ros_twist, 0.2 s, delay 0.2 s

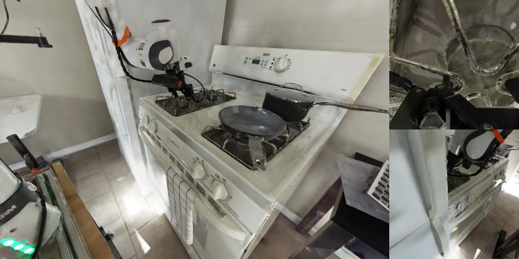R 654 99 22, 36 7 -93, -19 98 0, 73. Camera 139 -407 284, 66 53 -53, 65 -76 4

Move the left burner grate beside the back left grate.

twist: {linear: {x: -0.002, y: -0.001, z: 0.115}, angular: {x: 0.00, y: 0.00, z: 0.00}}
gripper: {position: 0.032}
